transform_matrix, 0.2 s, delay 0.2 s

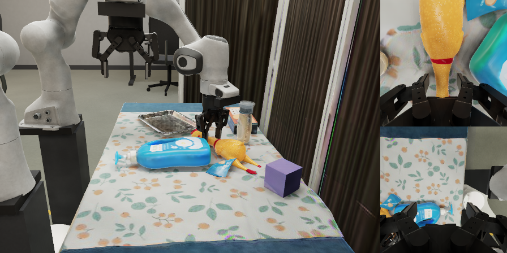R 321 -253 310, -4 -1 -100, -100 0 4, 85. L 571 14 44, 0 0 -100, -83 -55 0, 49. Camera 401 -998 463, 9 93 -35, 100 -9 2
right matrix: -0.001 -0.999 -0.035 0.321 -1.000 0.002 -0.013 -0.253 0.013 0.035 -0.999 0.310; gripper: 0.085
left matrix: 0.551 -0.835 0.003 0.571 -0.835 -0.551 0.000 0.014 0.002 -0.003 -1.000 0.044; gripper: 0.049

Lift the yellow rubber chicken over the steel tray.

left matrix: 0.557 -0.830 0.004 0.573 -0.830 -0.557 0.000 0.015 0.002 -0.003 -1.000 0.035; gripper: 0.009
